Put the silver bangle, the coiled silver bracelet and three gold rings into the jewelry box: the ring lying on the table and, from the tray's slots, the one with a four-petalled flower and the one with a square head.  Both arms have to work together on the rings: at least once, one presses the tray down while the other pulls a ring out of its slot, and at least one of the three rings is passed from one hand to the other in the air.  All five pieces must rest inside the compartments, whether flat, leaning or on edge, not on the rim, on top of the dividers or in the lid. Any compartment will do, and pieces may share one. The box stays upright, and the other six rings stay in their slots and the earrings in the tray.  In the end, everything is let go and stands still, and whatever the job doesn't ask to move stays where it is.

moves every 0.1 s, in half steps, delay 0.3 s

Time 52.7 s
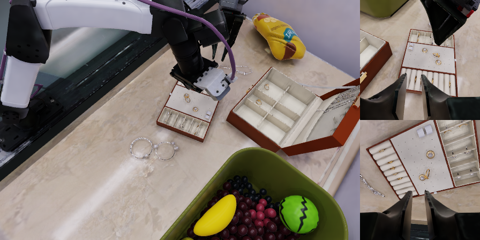C563 R512633346532594488433514427019 L529624366477520405403496523022

R477548488484496521500 L500484497496504498500
R478534487486496517500 L497494500
R481522487488496513500
R482512489488496510500
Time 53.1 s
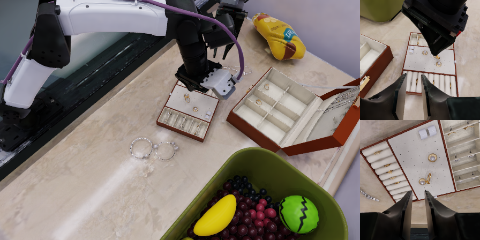C563 R513638347526596486434507425019 L529621366474518405403499526022

R485508489488498508500
R485508489488498508500
R485508489488498508500
R487508490491498508500
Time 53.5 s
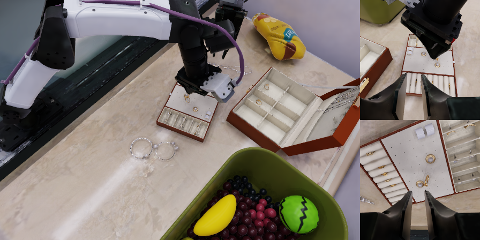C563 R512640347524596485434505425019 L529621366473518405404498527022

R489508493492498506500
R493506495495498504500
R495504497
hold
